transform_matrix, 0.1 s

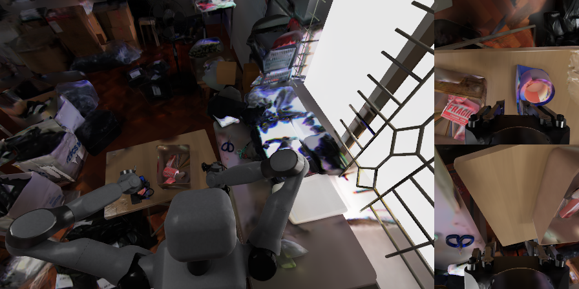R 566 -57 189, 75 10 -65, -1 99 14, 51. L 466 319 146, 40 7 -91, -19 98 -1, 25. Camera -124 -65 1223, 62 -4 -78, -9 -100 -2
right matrix: -0.658 -0.010 0.753 0.566 0.101 0.990 0.101 -0.057 -0.746 0.142 -0.650 0.189; gripper: 0.051
left matrix: -0.895 -0.187 0.404 0.466 -0.175 0.982 0.068 0.319 -0.409 -0.009 -0.912 0.146; gripper: 0.025

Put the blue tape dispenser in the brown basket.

right matrix: -0.659 -0.009 0.752 0.566 0.102 0.990 0.101 -0.057 -0.745 0.143 -0.651 0.189; gripper: 0.050
left matrix: -0.897 -0.153 0.416 0.455 -0.143 0.988 0.055 0.326 -0.419 -0.010 -0.908 0.140
